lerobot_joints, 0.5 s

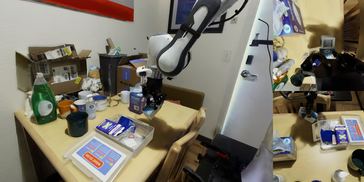R joints -5 4 -1 -146 -18 156 -75, 477 -61 152, 9 -13 -99, -99 11 -11, 51. Camera 127 490 451, 61 -73 -32, -76 -65 5
{"j1.pos": -5.4, "j2.pos": 4.3, "j3.pos": -1.0, "j4.pos": -146.3, "j5.pos": -17.5, "j6.pos": 156.1, "j7.pos": -74.7, "grip.pos": 57}

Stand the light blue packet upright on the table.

{"j1.pos": -4.3, "j2.pos": 10.0, "j3.pos": -6.3, "j4.pos": -138.6, "j5.pos": -47.0, "j6.pos": 145.7, "j7.pos": -53.8, "grip.pos": 33}
